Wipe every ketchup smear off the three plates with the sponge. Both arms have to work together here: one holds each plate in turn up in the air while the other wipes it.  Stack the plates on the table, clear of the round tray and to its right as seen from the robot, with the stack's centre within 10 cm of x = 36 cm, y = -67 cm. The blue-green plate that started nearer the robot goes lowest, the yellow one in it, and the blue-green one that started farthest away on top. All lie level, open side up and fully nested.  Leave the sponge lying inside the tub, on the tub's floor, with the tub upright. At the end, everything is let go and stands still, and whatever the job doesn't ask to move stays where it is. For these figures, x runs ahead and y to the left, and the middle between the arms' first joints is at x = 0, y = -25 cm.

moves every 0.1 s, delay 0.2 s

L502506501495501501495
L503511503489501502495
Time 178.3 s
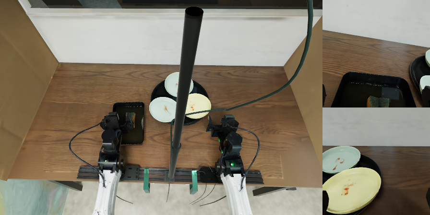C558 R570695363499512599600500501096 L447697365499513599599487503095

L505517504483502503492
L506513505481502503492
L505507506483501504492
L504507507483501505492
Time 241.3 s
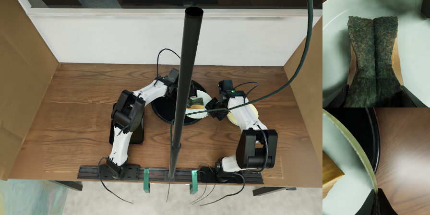C558 R561708372477595523564532430003 L537708390569572497497499400049

L499513481
L498512470
L497511470498500504500
L500511473498500504500
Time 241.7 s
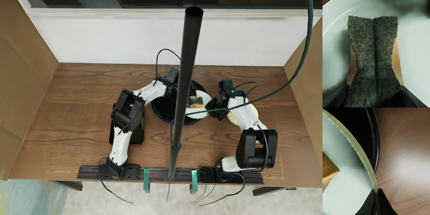C558 R561708372478595523564532430003 L536709388570571499497501400049

L499513491498500504500
L496513504497499504500
L497493506498499504500
L501472505498500503500
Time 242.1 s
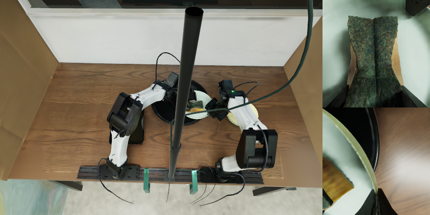C558 R561708372477595523565532431003 L536708383570572498496501400049

L494457509
R501503497 L488449513503500499500
R502504497 L474465512504500499500
R502504497 L468476511505501498500
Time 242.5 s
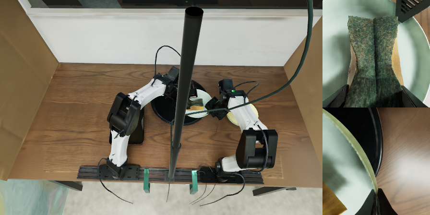C558 R561707373477594524564534431003 L533699383566575494498494400049

R501504497 L467485507505503498500
R501504497 L478490503504504498500
R501503497 L482494499503504498500
R501503497 L484496497502504498500
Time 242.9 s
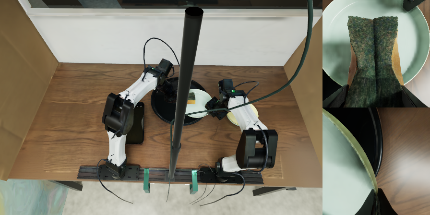C558 R561707373477594524564534431003 L522694387565576498500497400049

R501503497 L482497497501503499500
R501503497 L485497498501503499500
R501503497 L488498497500503498500
R501503497 L491498496500503498500
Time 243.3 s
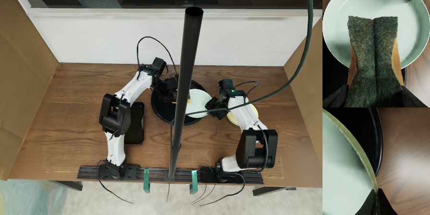C558 R561707373477594524564534431003 L516693388565576498499498400049

R501503497 L492498496500503498500
R501502498 L493497496500503498500
L493497496500502498500
L493497496
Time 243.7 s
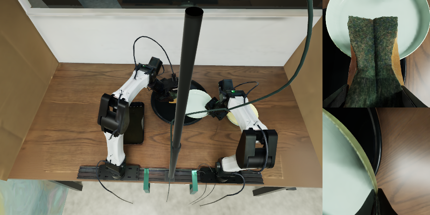C558 R561707372477594524564533431003 L513693388564576498498498400049

L496497496
L499498495500502498500
L501499495
L501498495
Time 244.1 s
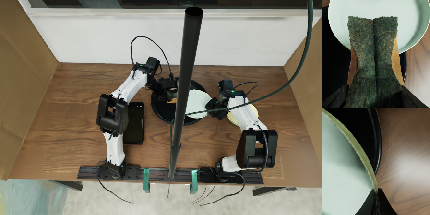C558 R561707372477594523564533431003 L511693389564576498498499400049

L501498496
L501498496
L501498496
L501498498
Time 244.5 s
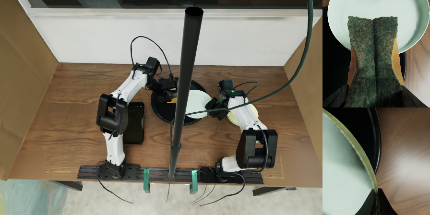C558 R561707372477594523564533431003 L511693388565576497497499400049

hold
hold
hold
hold
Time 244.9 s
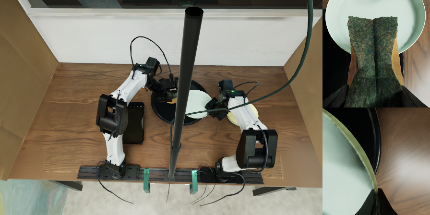C558 R561707372477594523564533431003 L511693387566575497497499400049

R508501500500502500497 L492503497500494500500
R516502500 L485506495500489500500
R525503499500503500497 L476507492500482500500
R528503499501503500497 L472508492499477501500
R530503499501502501497 L468511491497473502500
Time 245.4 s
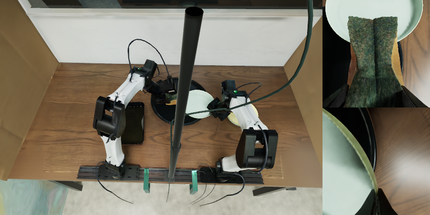C558 R567708372479595524562532428003 L508694385567574503503501400049

R531503500501502501497 L467514492496471503500
R530503500501501502497 L466516493496470503500
R529504501501500503497 L465516494496470503500
R529504502501500503497 L464516494496469503500
